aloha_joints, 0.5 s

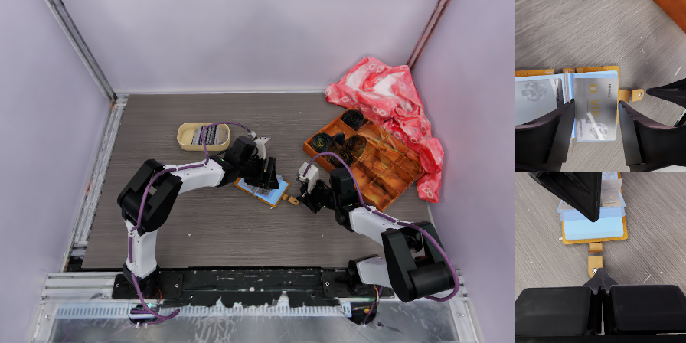R joints 14 74 20 15 -34 -24, 264 -152 41, 49 70 -52, 82 -57 -1, 0. L joints -40 115 70 -1 19 -24, 323 -59 34, 28 -67 -68, -49 -71 50, 57. Camera -158 -29 966, 49 1 -87, -1 -100 -2
[-0.703, 2.015, 1.217, -0.014, 0.334, -0.415, 0.65, 0.249, 1.294, 0.354, 0.261, -0.593, -0.415, 0.00]

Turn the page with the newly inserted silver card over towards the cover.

[-0.615, 2.028, 1.165, 0.107, 0.557, -0.540, 0.62, 0.257, 1.373, 0.430, 0.371, -0.621, -0.358, 0.00]
